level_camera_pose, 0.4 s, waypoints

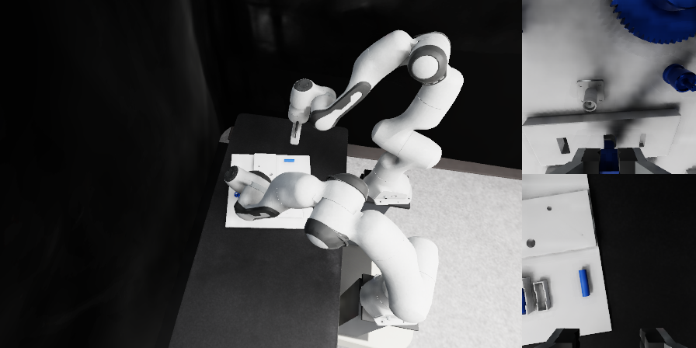R 158 1124 914, -1 100 0, 18 0 98, 40. L 23 1257 636, 48 88 4, 4 -7 100, 11. Camera 1298, 0 85 53, 100 0 0
R540781479499600500518500598040 L506814409548588504504493600011

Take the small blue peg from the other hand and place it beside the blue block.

R540781479499600500518500598041 L504816409548588505503492600000
